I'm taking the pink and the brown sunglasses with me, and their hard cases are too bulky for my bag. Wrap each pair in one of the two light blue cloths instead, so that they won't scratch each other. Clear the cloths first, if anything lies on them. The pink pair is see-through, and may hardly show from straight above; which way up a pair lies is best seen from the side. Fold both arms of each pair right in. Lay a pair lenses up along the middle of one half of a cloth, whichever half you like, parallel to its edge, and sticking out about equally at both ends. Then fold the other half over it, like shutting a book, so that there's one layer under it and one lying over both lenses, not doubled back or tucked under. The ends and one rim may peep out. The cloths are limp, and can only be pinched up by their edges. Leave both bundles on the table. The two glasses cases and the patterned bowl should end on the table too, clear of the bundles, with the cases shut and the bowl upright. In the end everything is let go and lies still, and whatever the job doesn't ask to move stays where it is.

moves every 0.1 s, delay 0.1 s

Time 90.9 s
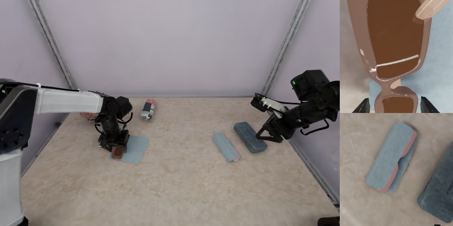C540 R580607345464586536571500571059 L446644353500600498600500494054

L500499501500500500494
L501499501501500500494
L501499501501500500494
L501499501501500500494
L500499501500500500494
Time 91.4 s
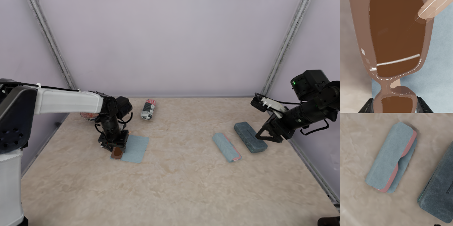C540 R580607345464586536571500571059 L446644353500600498600500494045

L500499501500500500495
L500499501500500500495
L500499501501500500507
hold
hold
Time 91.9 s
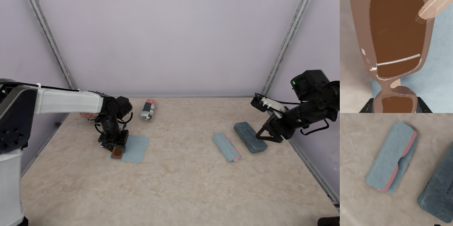C540 R580607345464586536571500571059 L446644353500600498600500494044

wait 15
L500496500
L500492500
L500490500500501500500
L501488501500503499500
L502488500500506499500
L503488501501509499500
L504489501501510499500
L504491502501510499500
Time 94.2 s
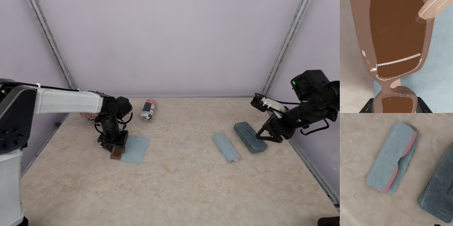C540 R580607345464586536571500571059 L446644352499600497600501491044

L504494502501508499500
L503496503501507499500
L502498503501505499500
L502500503501504499500
L502501503501503499500
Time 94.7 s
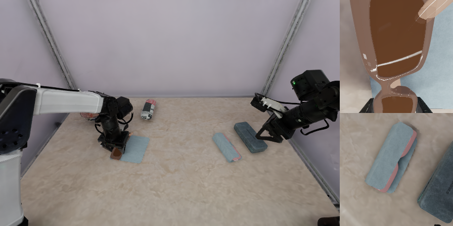C540 R580607345464586536571500571059 L446644352499600497599500484044

L502501503
L502501502
hold
hold
hold
hold
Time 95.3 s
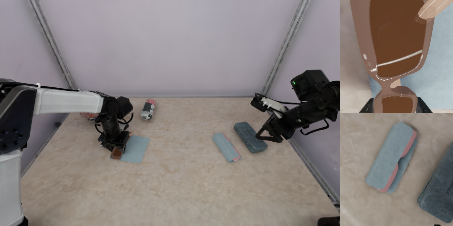C540 R580607345464586536571500571059 L447644352499600498598500483044

hold
hold
hold
hold
hold
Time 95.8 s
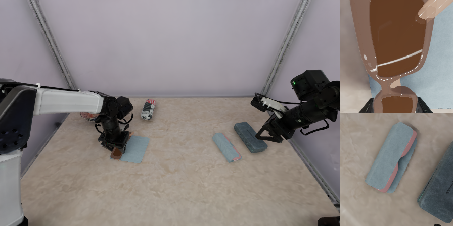C540 R580607345464586536571500571059 L447644352499600498598500481044

hold
L500501500500500499518
L500501500500499499518
L500501500500499500514
hold
hold
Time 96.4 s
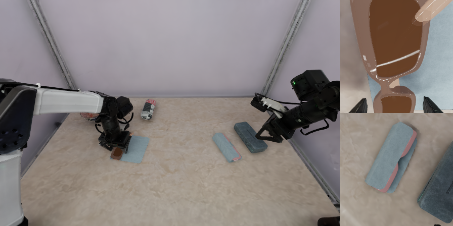C540 R580607345464586536571500571059 L447644353500600498598500481061

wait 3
L500492499
L500482499
L503475500
L507468502
L520469505
L530473506501501499500
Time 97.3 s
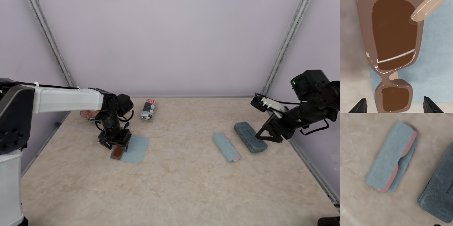C540 R580607345464586536571500571059 L448640353499600498598500481061

L544482507500501499495
L553495506498501501495
L551505504497499502494
L546508503497498502494
L526508500498497502494
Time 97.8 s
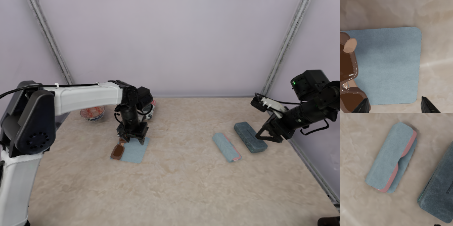C540 R580607345464586536571500571059 L467636357501600500597499477055

L512506501498497501494
L500505500498497501494
L499503501499498501494
L498502502499498501494
L499501502500499500494
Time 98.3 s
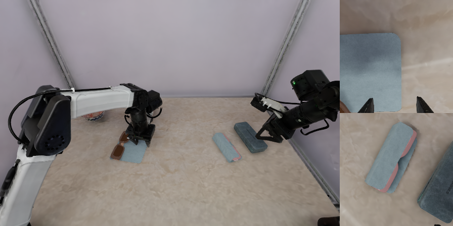C540 R580607345464586536571500571059 L472639357500600499598500479045

L499500502500499500494
L499500502500499500494
L499500502500499500494
L499500502
hold
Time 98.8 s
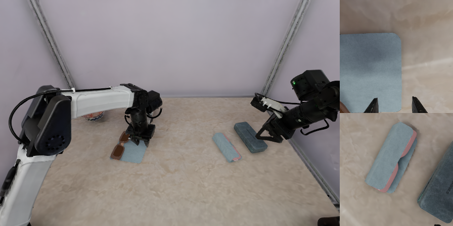C540 R580607345464586536571500571059 L472639357500600499598500479035

hold
hold
hold
hold
L501498501
